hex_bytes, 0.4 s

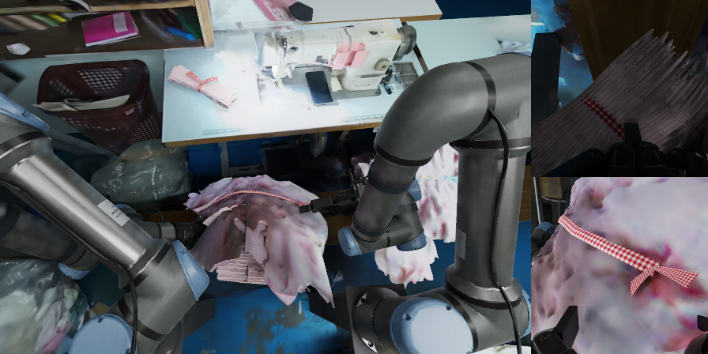R 142 788 206, -88 46 -11, 46 89 6, 88. L -135 888 158, 70 70 15, -10 -11 99, 0. Camera 792, 3 92 38, 100 -3 0

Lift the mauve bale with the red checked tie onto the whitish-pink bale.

77077976E7F58358140007477C97AA8297E5834FEE
